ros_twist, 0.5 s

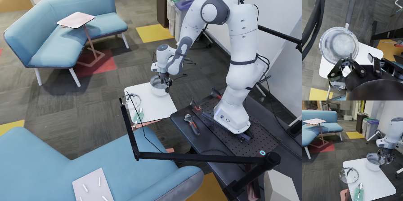R 454 146 138, 0 -12 -99, -100 -9 1, 61. Camera -330 743 1057, 57 -34 -75, -52 -86 0

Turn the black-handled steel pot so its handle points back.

twist: {linear: {x: 0.036, y: -0.112, z: 0.022}, angular: {x: 0.08, y: 0.01, z: -0.25}}
gripper: {position: 0.060}
